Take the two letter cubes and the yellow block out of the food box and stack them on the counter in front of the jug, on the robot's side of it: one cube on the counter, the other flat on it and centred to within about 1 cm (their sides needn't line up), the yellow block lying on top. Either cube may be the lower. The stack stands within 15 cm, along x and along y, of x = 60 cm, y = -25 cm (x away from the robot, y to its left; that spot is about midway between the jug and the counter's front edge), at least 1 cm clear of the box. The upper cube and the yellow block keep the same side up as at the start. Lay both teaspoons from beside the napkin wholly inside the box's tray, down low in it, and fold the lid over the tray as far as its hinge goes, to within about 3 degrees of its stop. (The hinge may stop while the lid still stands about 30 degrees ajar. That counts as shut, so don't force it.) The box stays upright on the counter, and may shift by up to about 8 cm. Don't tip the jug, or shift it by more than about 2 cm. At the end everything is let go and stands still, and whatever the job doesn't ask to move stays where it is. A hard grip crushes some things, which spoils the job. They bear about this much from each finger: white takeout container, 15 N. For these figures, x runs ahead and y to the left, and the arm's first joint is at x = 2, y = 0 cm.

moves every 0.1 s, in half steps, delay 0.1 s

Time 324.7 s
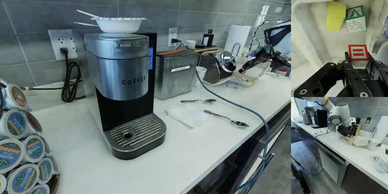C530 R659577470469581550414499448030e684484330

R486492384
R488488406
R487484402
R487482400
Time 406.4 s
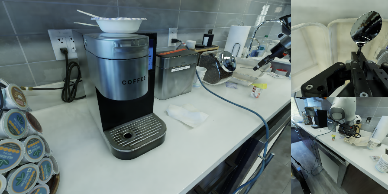C530 R675572467466584542421498439007e684481328

R495520522
R494518518
R497512513
R500506508
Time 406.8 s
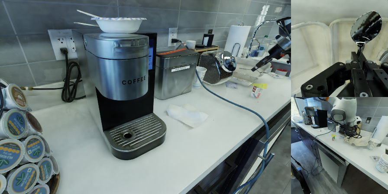C530 R675574469467585541421499439007e684484330

R503498503
R502494499
R501494498
R499496496
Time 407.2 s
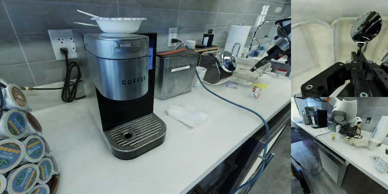C530 R675575470467585542421500439007e684485331

R500498494
R500500494
R500500494
R500500494
R500500494
R500500494
R483508515
R466518536
R451530558
R443542577
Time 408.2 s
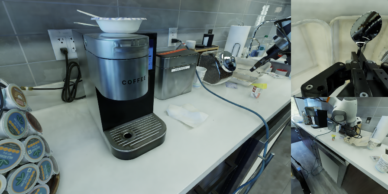C530 R673575471467585541421499439007e683487332

R445548582
R463542572
R478546559
R489544546
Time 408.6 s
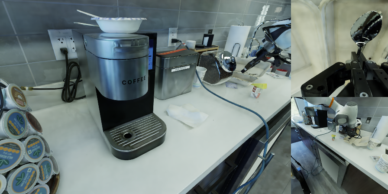C530 R665580478467585540421499438007e681496337

R494542539
R494538533
R493532529
R492528525
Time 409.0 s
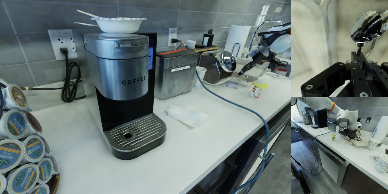C530 R664586481467585541421499439007e680502340

R493526520
R494524518
R494524518
R494524518
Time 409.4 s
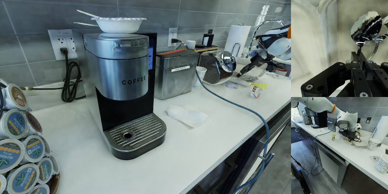C530 R664589482467585540421498438007e680505341

R494518518
R496512517
R496508517
R496506517
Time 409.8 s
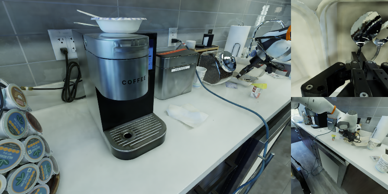C530 R663591482467585540421498438007e680507342

R498506515
R499506511
R500504506
R501500504
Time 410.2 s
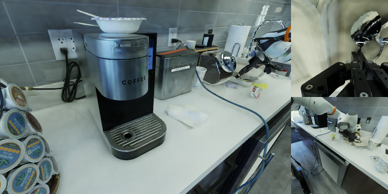C530 R663592484467585541421499438007e680509342

hold
hold
hold
hold
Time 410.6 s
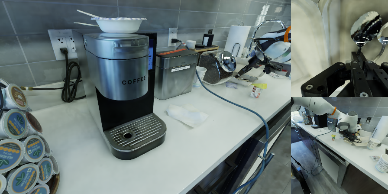C530 R663592485467585542421499438007e680510342

hold
hold
R501502498498500501514
R501502496498500501514
R501502496498500501514
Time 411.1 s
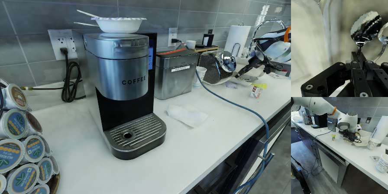C530 R663592485467585542421499439011e680510342

R499502496500500500506
hold
hold
hold
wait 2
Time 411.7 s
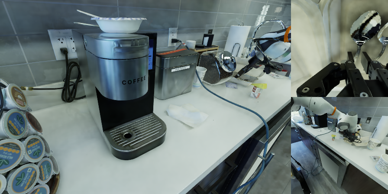C530 R663592485467585542421499439021e680510342

hold
hold
R506470492
R511444485
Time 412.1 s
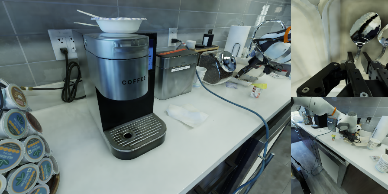C530 R663592485467585542421500439021e680509342

R525412469
R538388455
R556398438501500504500
R566418427502502506500
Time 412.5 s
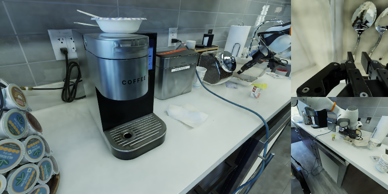C530 R666581484468584544420501440021e681502340

R567444423504500509500
R564464421509500510500
R562474422511500510500
R561478424511500510500
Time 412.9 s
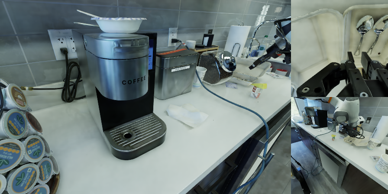C530 R678572476467582547418500443021e686488333

R565478433513502509500
R573476446513502511500
R573476456515502511500
R578480476515502511500
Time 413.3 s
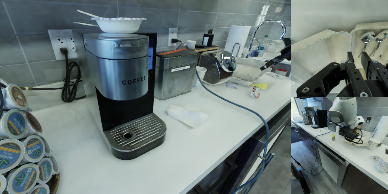C530 R690571468466578552416500446021e691480327

R579484492515502511500
R574486506515500509500
R550488510514500507500
R539490517512498507500
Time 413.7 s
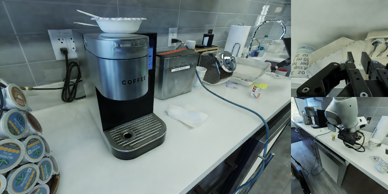C530 R704570465465574557414500449021e697478324

R530492521512498507500
R529494524512498507500
R529494525512498507500
R528492528512498507500
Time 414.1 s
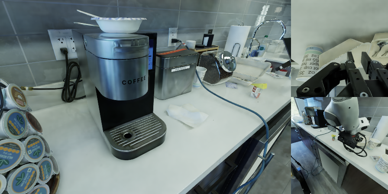C530 R709570464465572560413500450021e700479323

R525490531510498508500
R521488534510496508500
R517488535512496507500
R517488533512496507500
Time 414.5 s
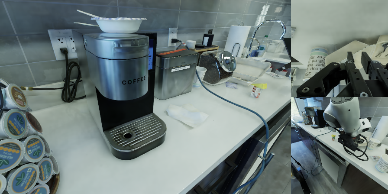C530 R713571464466571561413500451021e702479323

R514488531510496508500
R512486530510496508500
R506486530510494508500
R501486529510494506500
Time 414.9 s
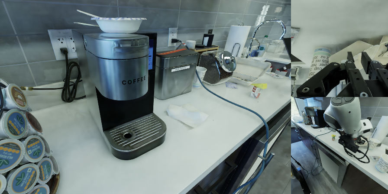C530 R716571465466570562412500452021e703480324

R499486527508494506500
R499486527508494506500
R499486527508494506500
R500488525508494506500
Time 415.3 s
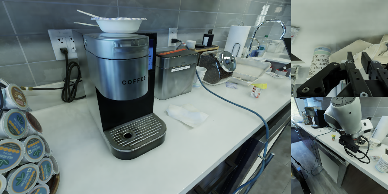C530 R715571466465570562413499451021e703481324

R503490520507496504500
R503492512
R502494506
R498496501
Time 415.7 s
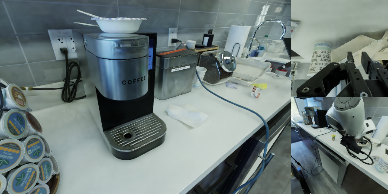C530 R716570469462567564414499449021e705483325

R495498497
R497500497
R499500496
R501500496
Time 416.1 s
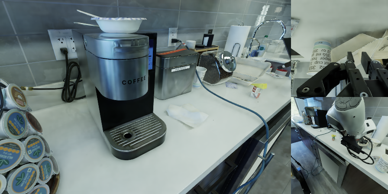C530 R715569469461566564414499449021e705483325

R501500496
R501500496
R501500496
R501500496
R501502496
R507518513502500499479
R516536531509500502479
R526556551513500503481
R535570572518500506491
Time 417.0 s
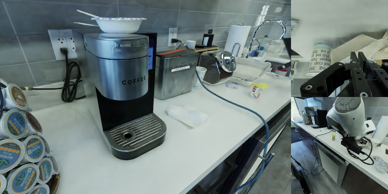C530 R716571470461565565414499449005e706485326

R534560568517502504500
R535560578520502505500
R532556585522502505500
R528540575519502503500
